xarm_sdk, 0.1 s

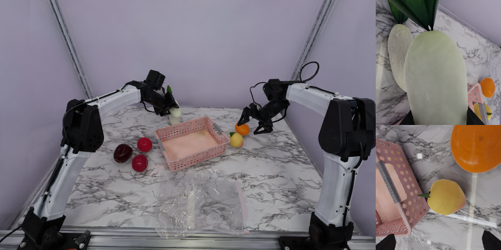R 430 -270 126, 15 47 -87, -4 -88 -48, 92. L 543 67 137, 48 -51 -71, 10 -77 63, 49. Camera -174 3 648, 76 -1 -65, 1 -100 2
right.set_servo_cartesian([429.6, -269.7, 125.9, -151.3, -6.6, -6.1])
right.set_gripper_position(843)
left.set_servo_cartesian([543.2, 67.2, 137.4, 138.4, -18.7, 23.4])
left.set_gripper_position(449)

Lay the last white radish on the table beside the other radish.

right.set_servo_cartesian([429.6, -269.6, 125.8, -151.3, -6.6, -6.1])
right.set_gripper_position(850)
left.set_servo_cartesian([567.1, 113.0, 114.2, 141.7, -20.1, 14.4])
left.set_gripper_position(408)
